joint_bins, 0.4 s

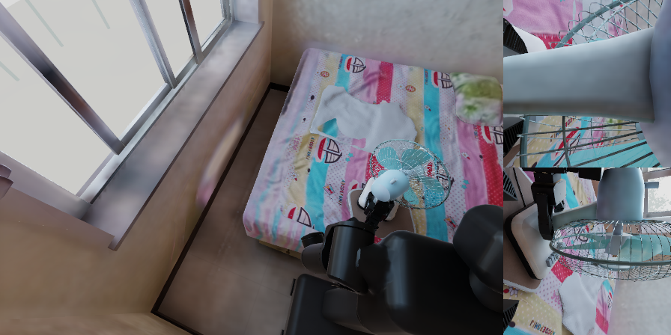R joints -4 -78 72 -108 -39 -41 -14, 314 -219 196, 75 61 -26, 63 -78 -1, 94. L joints -12 11 -55 -66 25 -18 27, 483 -23 82, 93 -29 -23, -28 -96 8, 65. Camera -152 385 1164, 47 20 -86, 32 -95 -4

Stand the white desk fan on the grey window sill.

128 128 128 128 128 128 128 255 123 146 115 102 141 137 141 69
